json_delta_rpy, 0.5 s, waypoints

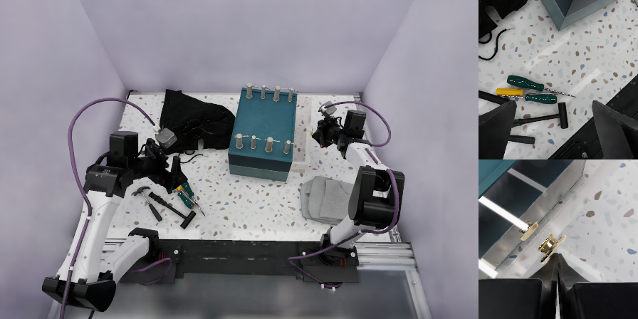R 423 -285 126, 71 48 -51, 55 -83 -1, 0. L 200 201 243, 53 -57 -63, -62 -77 17, 86. Camera -184 -15 979, 50 2 -87, 2 -100 -1

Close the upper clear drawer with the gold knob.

{"right": {"position": {"x": 9.5, "y": 59.5, "z": 10.1}, "rotation": {"roll": 0.3, "pitch": -0.9, "yaw": -3.0}}, "left": {"position": {"x": 0.3, "y": 0.0, "z": 0.2}}}
